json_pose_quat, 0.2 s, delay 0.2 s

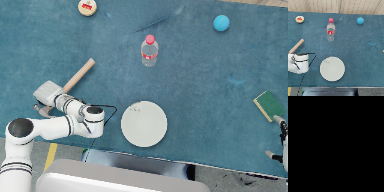R 316 -418 241, 37 58 -72, 86 7 50, 105, tips -42 64 139, -52 162 136, -39 79 76, -54 83 61, -64 75 55. L 367 333 55, -3 0 -100, 55 84 -1, 22, tips -5 92 123, 13 114 145, 18 84 88, 28 75 78, 50 74 68. Camera 225 -26 1107, 18 2 -98, 13 -99 0
{"right": {"position": [0.316, -0.418, 0.241], "rotation": [0.034, -0.571, -0.731, -0.371], "gripper": 0.105, "thumb": [-0.042, 0.064, 0.139], "index": [-0.052, 0.162, 0.136], "middle": [-0.039, 0.079, 0.076], "ring": [-0.054, 0.083, 0.061], "little": [-0.064, 0.075, 0.055]}, "left": {"position": [0.367, 0.333, 0.055], "rotation": [0.016, -0.286, -0.958, 0.003], "gripper": 0.022, "thumb": [-0.005, 0.092, 0.123], "index": [0.013, 0.114, 0.145], "middle": [0.018, 0.084, 0.088], "ring": [0.028, 0.075, 0.078], "little": [0.050, 0.074, 0.068]}}

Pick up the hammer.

{"left": {"position": [0.381, 0.331, 0.066], "rotation": [0.012, -0.507, -0.862, -0.009], "gripper": 0.000}}
